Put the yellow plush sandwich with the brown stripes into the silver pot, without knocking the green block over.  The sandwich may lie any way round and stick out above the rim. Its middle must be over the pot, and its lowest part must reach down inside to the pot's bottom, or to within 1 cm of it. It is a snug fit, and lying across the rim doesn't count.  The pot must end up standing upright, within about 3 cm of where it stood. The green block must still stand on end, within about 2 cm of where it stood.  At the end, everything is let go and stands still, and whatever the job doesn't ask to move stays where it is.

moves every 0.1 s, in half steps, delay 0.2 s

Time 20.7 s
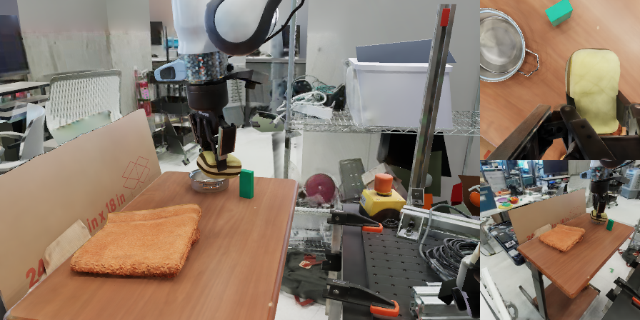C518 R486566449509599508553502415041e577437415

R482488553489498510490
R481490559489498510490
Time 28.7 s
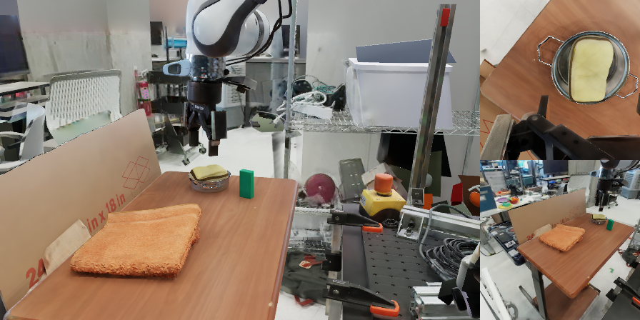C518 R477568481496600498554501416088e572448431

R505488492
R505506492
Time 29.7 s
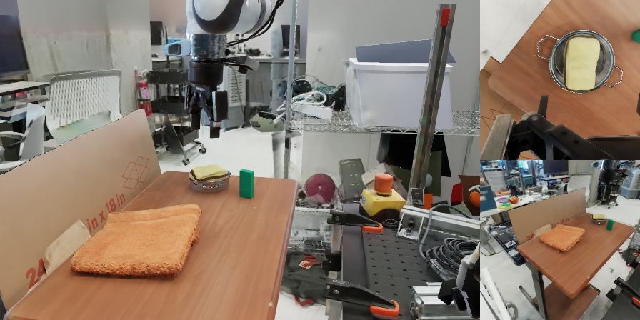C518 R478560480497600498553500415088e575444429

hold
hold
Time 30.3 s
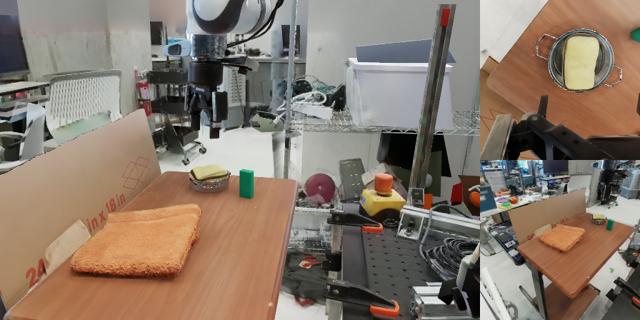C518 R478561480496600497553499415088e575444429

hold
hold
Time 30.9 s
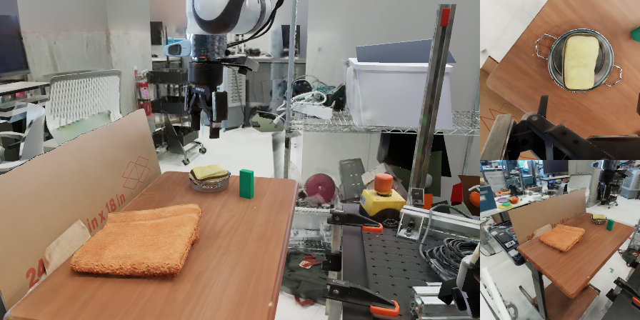C518 R478561479496600497553499415088e575444429

hold
hold
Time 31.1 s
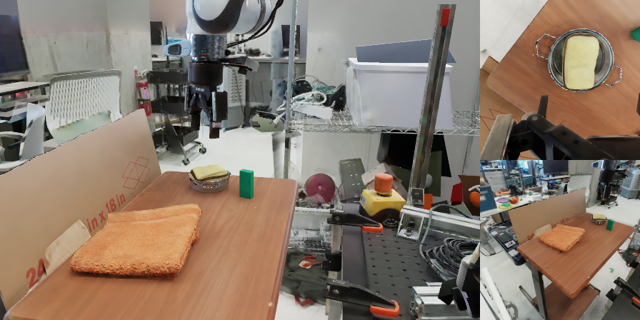C518 R478561480496600497553499415088e575444429

hold
hold
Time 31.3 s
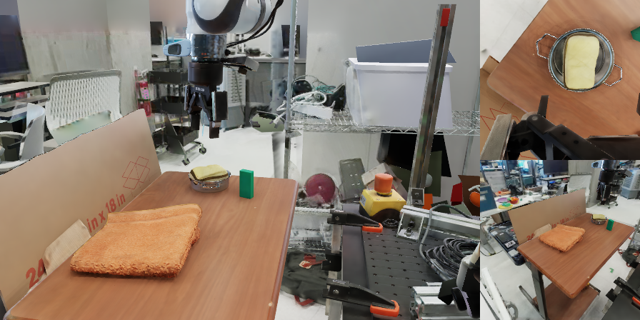C518 R478561480496600497553499415088e575444429

done
